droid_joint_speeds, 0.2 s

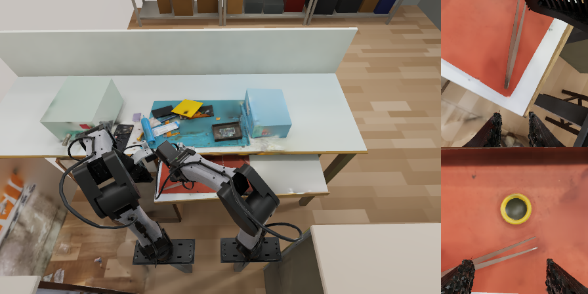R joints 47 94 61 -39 12 45, 265 80 69, 36 7 -93, 0 -100 -7, 56. L joints 31 103 75 -84 24 88, 237 214 98, -9 -53 -85, -78 -50 39, 23. Camera -125 -43 877, 53 -1 -85, -2 -100 0

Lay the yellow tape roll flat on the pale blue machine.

[-0.10, 0.27, -0.13, 0.44, -0.02, -0.11, 0.41, 0.37, -0.68, -0.16, 0.39, 0.15, -0.67, 0.64]
